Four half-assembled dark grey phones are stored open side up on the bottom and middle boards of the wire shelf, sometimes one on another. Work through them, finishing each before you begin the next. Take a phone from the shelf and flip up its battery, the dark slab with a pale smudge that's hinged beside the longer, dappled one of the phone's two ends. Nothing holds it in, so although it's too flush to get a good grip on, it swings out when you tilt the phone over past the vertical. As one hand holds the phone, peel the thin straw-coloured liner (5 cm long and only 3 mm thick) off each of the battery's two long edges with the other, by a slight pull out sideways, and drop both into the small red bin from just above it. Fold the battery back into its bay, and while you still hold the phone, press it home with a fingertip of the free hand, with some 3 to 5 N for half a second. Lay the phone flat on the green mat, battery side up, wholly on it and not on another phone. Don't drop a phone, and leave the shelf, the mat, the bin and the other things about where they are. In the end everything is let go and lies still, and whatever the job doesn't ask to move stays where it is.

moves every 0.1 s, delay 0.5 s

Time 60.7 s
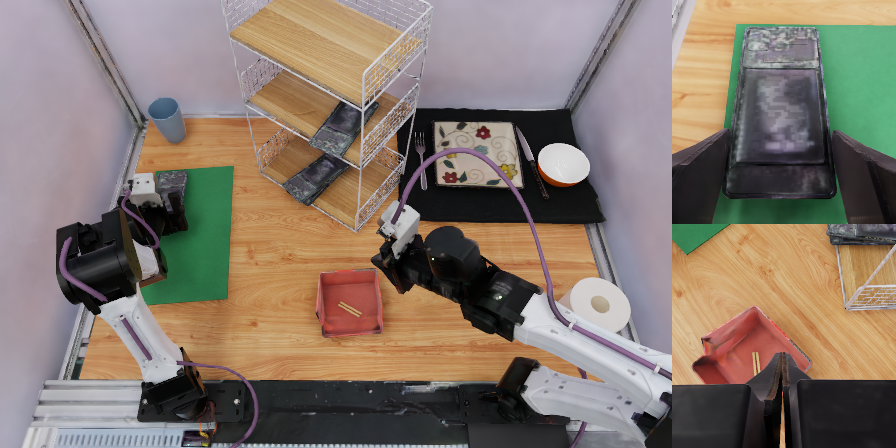C560 R510692346428541556562500579000 L390734401491530595600500510075

L501514494495500498490
L501514494495500498490
L501513494495500498490
L501513495495500498490
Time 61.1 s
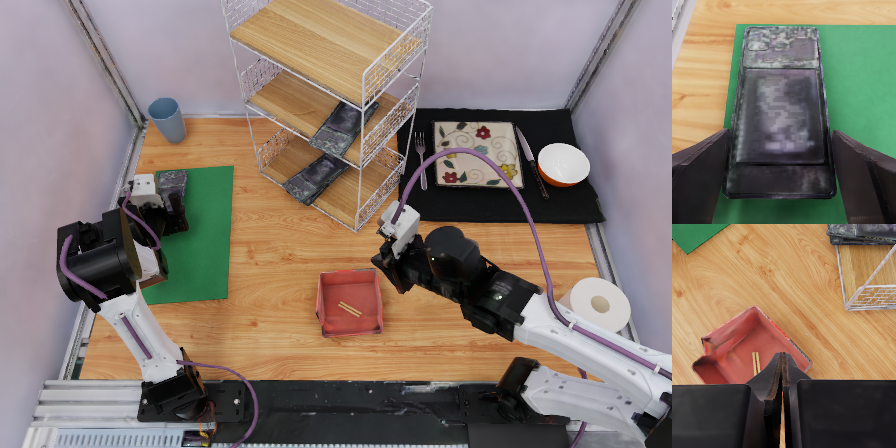C560 R510692346428541556562500579000 L390735401491529595600500509075

L501512495495500498490
L501512495496500498490
L502510495496500499490
L502509496496500499490
L502507496497500499490
L501506497
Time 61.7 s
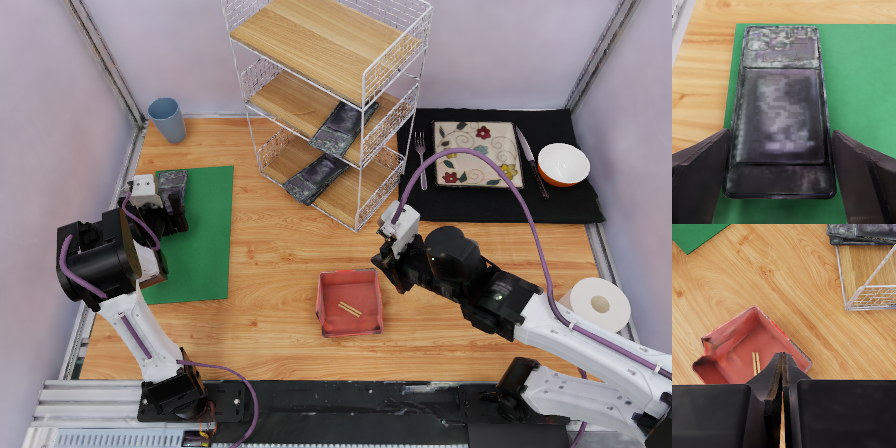C560 R510692346428541556562500579000 L390735401491529595600500509075

L501504497
L501503498
L501502498
L501502499
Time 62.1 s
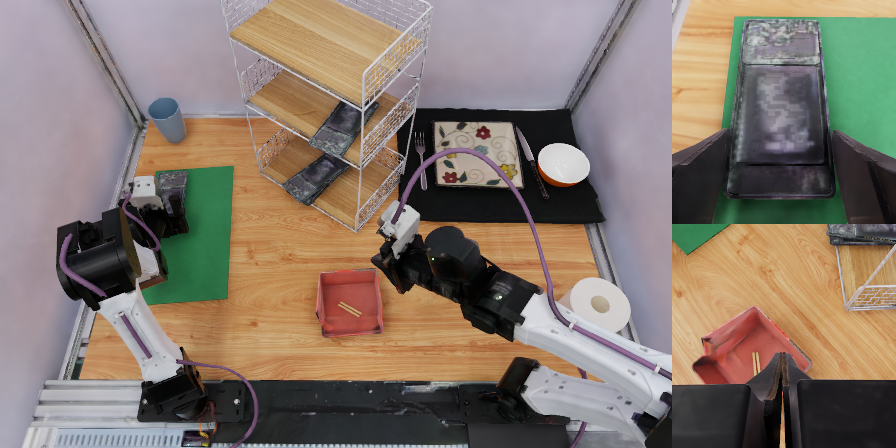C560 R510692346428541556562500579000 L390736400492531595600500509075

hold
hold
hold
hold
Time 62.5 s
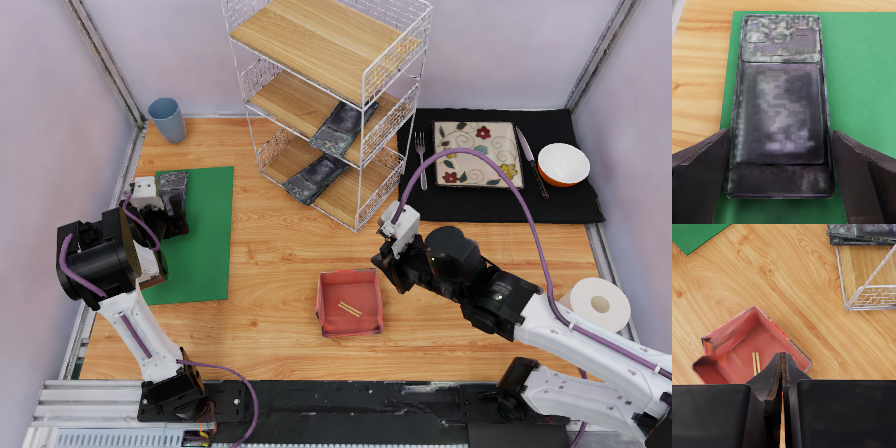C560 R510692346428541556562500579000 L390737400492532594600500509075

hold
hold
L500499501500500500514
L500498501500500500512
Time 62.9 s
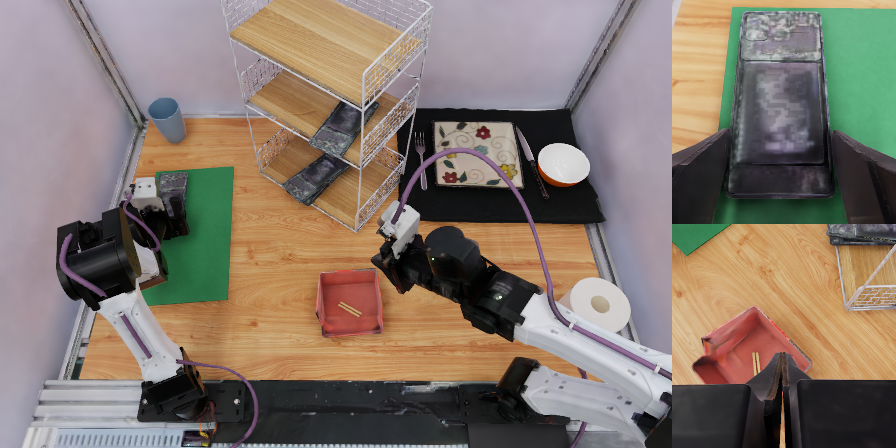C560 R510692346428541556562500579000 L391738399492533594600499509075

L500498501500500500512
L499498501
L499498501
L499498501
L499498501
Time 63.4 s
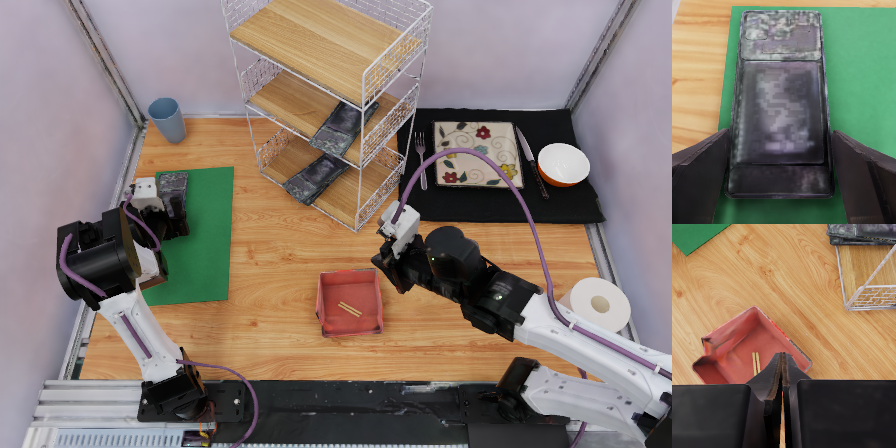C560 R510692346428541556562500579000 L391738399492534594600499508079

L499490501
L499483501
L503467503501500500500
L508451506502501501500
L527438517506506502500
L543427528511510504500
L559424535514513504500
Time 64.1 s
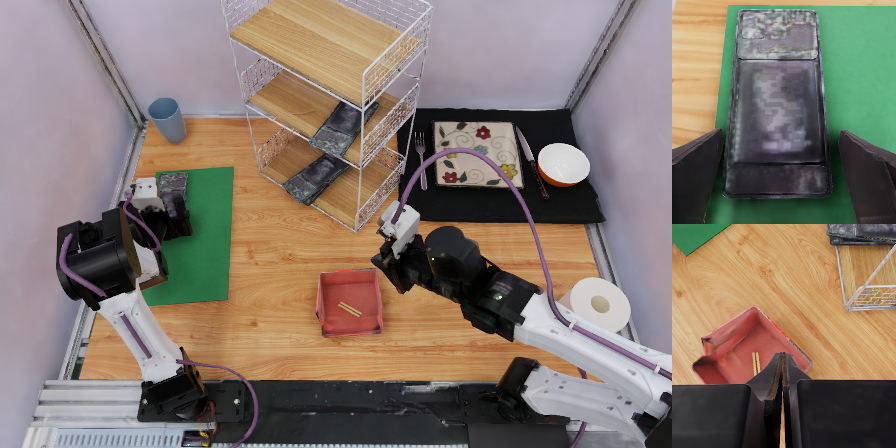C560 R510692346428541556562500579000 L391738399493534594600499508086

L564425534514513503500
L563425527514512502500
L561422523515511502500
L562419517516511501500
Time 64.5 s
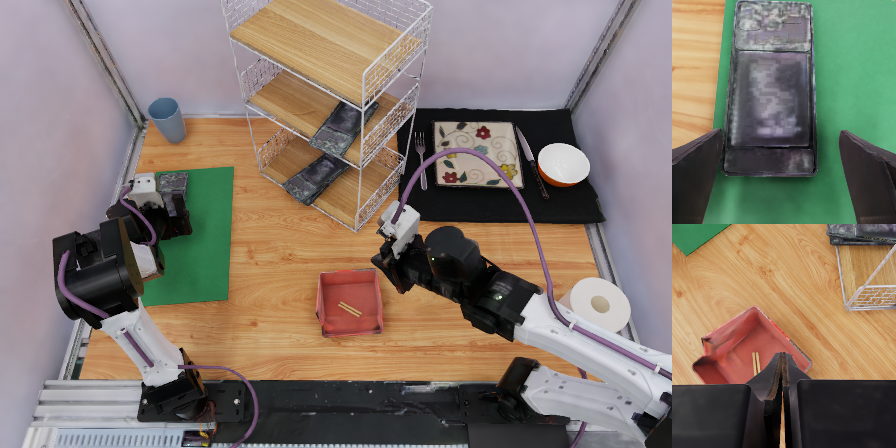C560 R510692346428540556562500579000 L395733397494541591600497508086

L563417512517511500500
L564417506517511499500
L564416501517510498500
L563416495517510497500
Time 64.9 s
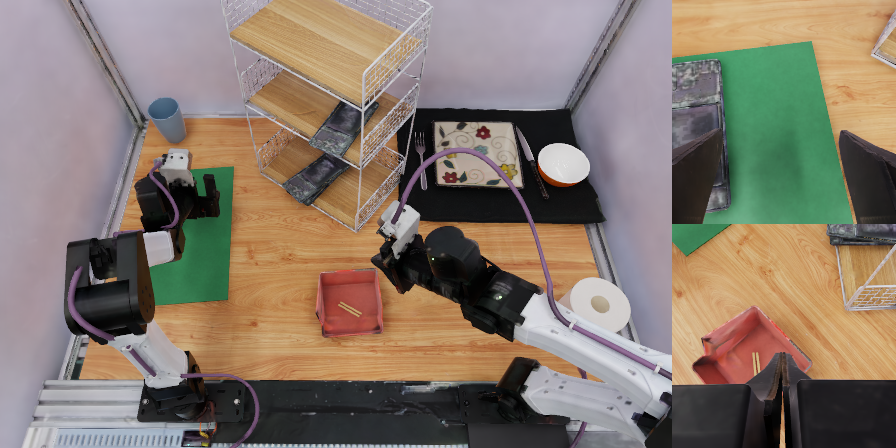C560 R510692346428540556562500579000 L416721404508538592600498492086

L563415490517510496500
L560414484517511495500
L559414480517511494500
L556413473516511493500
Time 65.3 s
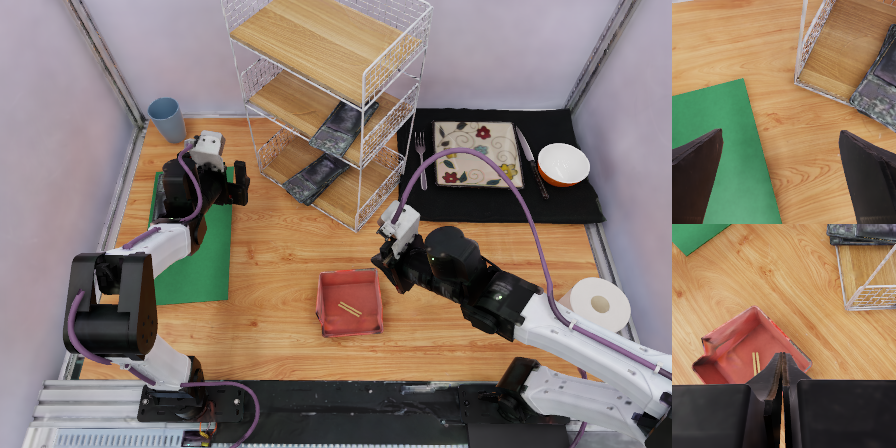C560 R510692346428540556562500579000 L436708405520535592598500478086

L554414468516511492500
L549418470515510492500
L545422473514509491500
L539435492513506492500
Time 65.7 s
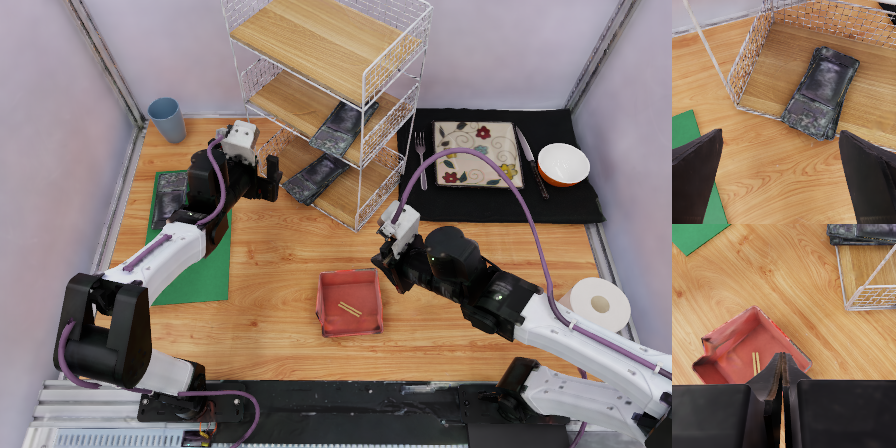C560 R510692346428540556562500579000 L456694400533530590594501466086

L535446507512503492500
L526457519511501492500
L521466524510500493500
L515467520510500493500
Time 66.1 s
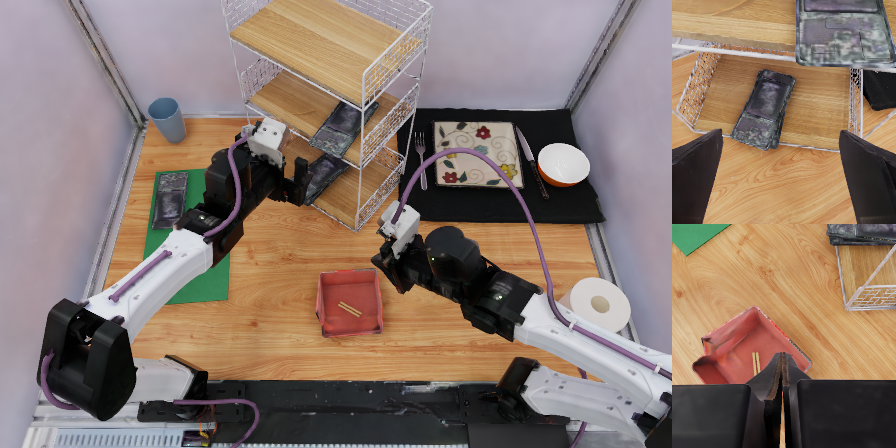C560 R510692346428540556562500579000 L474680390545524586588501453086

L513459517512500492500
L511452512514500491500
L509450509514500491500
L508452507514501491500
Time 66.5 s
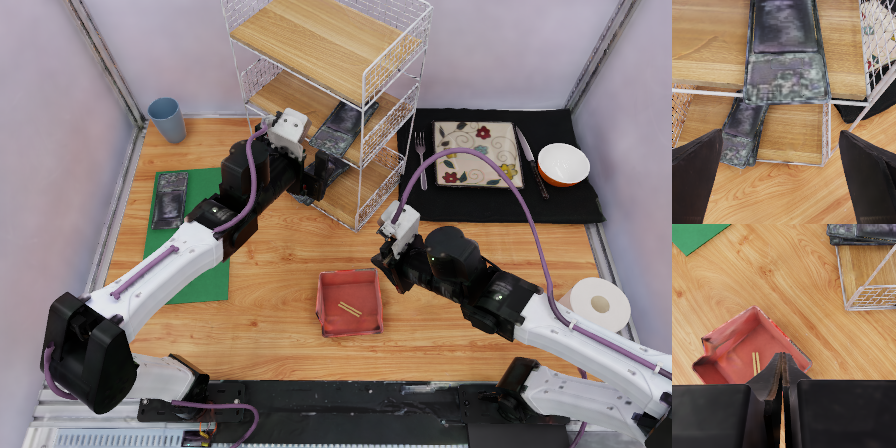C560 R510692346428540556562500579000 L483675390549523584586500449086

L508453507514501491500
L508453507514501491500
L509453507514501491500
L508455506513501491500
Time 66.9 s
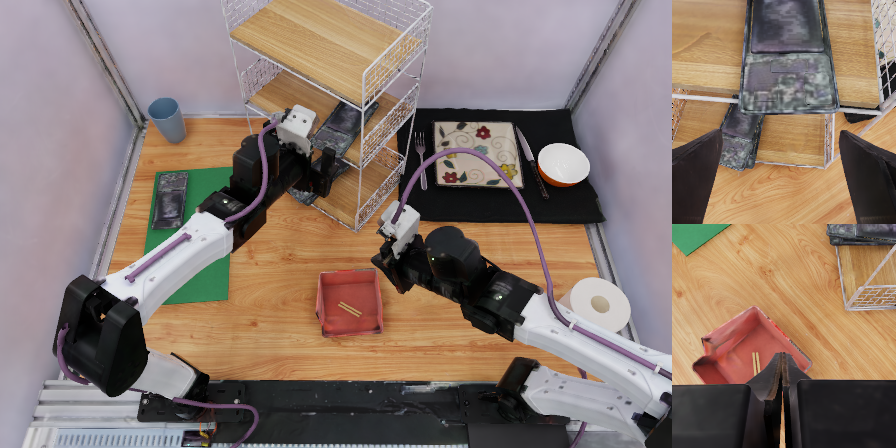C560 R510692346428540556562500579000 L485677394548526584587500450086

L507464504511501493500
L504476502508501495500
L502486501505501497500
L501492500503500498500
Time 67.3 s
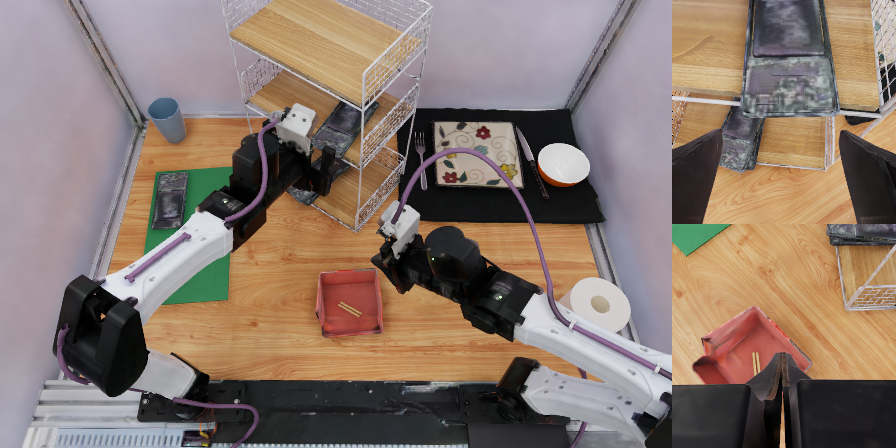C560 R510692346428540556562500579000 L485676394548524584587500450086

L500496500
hold
hold
L499502499
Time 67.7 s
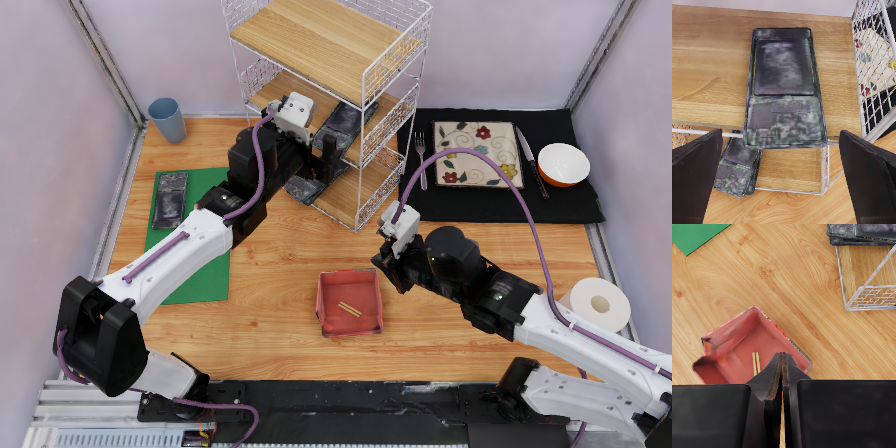C560 R510692346428540556562500579000 L487667396550514586586500450086

L499502499
L499502499
L499502499
L499502499
